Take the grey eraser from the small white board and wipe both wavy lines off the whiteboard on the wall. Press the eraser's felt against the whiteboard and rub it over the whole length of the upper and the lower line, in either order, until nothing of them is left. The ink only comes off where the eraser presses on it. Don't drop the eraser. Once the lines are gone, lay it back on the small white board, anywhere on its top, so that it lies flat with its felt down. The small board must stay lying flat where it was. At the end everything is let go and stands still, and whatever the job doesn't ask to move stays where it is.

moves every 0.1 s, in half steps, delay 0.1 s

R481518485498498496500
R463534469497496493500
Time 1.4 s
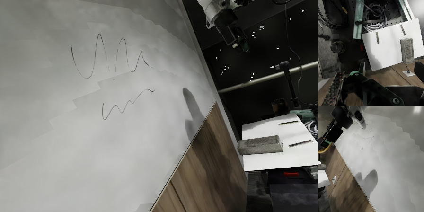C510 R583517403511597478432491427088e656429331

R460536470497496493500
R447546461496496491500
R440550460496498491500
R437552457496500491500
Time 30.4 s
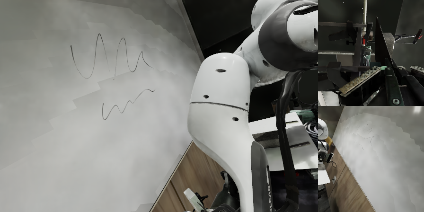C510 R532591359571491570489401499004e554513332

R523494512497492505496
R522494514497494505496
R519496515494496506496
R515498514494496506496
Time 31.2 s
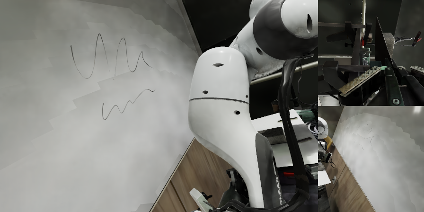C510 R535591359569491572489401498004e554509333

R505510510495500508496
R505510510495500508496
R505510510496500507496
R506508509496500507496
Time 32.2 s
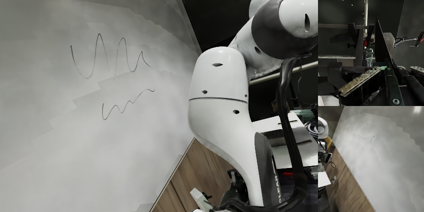C510 R535592360569493572491400499004e554509334

R506500502
R504500498
R502502497
R502502497
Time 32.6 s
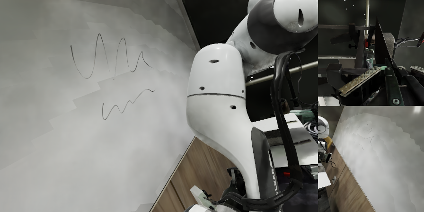C510 R535592361568494573492400500004e553506335

R500502496
R500502496
R500502496
R500502496
R500502496
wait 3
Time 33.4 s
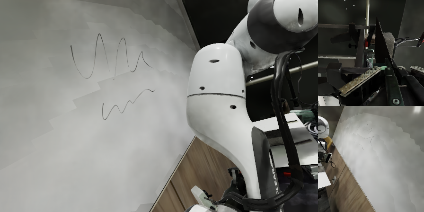C510 R536592361569494573492400500004e553506335

hold
R498502499500500500528
R498502499500500500528
R498502499500500500527
R497500501500500500516
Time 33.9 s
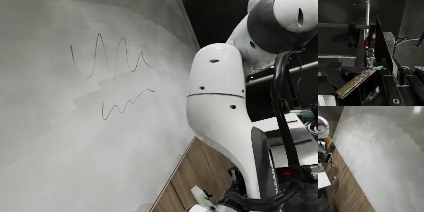C510 R536592360569495572492400500025e553506335

R497500501500500500507
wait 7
R492502495
R485502486
R474502474
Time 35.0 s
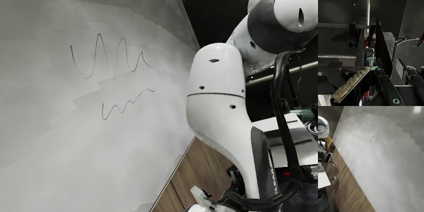C510 R535593360569496572493400500032e554507334

R466502464
R459502457
R455506452
R459482460
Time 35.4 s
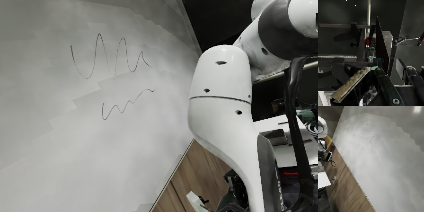C510 R531592355569496573494400500032e554510330

R467458467
R476426482502502501500
R483400494501502506500
R490406501504506519500
